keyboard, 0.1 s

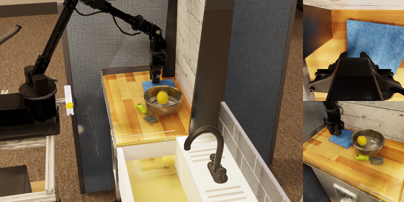R 10 649 1194, 1 100 0, 20 0 -98, 21. Camera 673, 0 53 85, 100 0 0

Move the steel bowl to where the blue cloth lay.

> r10 s4
